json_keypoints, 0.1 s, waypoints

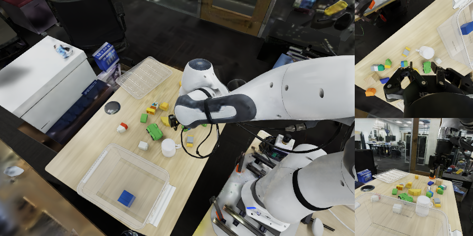R 427 -15 194, 5 15 -99, 47 87 16, 64. Camera 203 311 939, 31 -40 -86, -79 -61 0
{"arm": {"points": [420.9, -33.6, 312.8, 406.9, -51.3, 187.8, 446.2, 21.2, 201.0]}}

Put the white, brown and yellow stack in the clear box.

{"arm": {"points": [420.0, -112.5, 274.4, 399.6, -137.7, 151.5, 447.6, -69.0, 158.1]}}
